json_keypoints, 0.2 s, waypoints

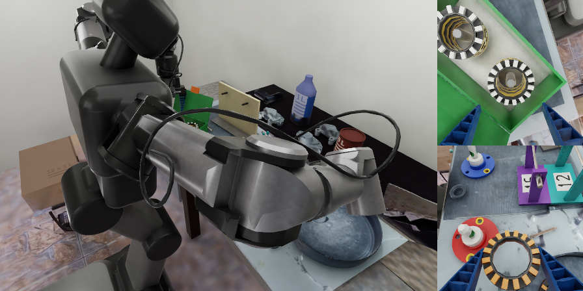R 310 -304 99, 2 70 -71, 100 -7 -4, 64. L 245 285 85, -7 -19 -98, -94 34 0, 72. Camera -111 -650 659, 42 67 -62, 84 -54 0
{"right": {"points": [307.2, -388.3, 184.7, 268.0, -301.0, 101.1, 351.3, -306.9, 97.6]}, "left": {"points": [253.9, 307.1, 202.4, 201.8, 300.3, 85.1, 288.6, 269.0, 84.6]}}

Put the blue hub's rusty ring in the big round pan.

{"right": {"points": [309.6, -432.8, 175.3, 288.4, -352.9, 81.0, 358.8, -371.0, 77.9]}, "left": {"points": [254.0, 307.1, 202.4, 201.7, 300.4, 85.0, 288.9, 268.7, 84.6]}}
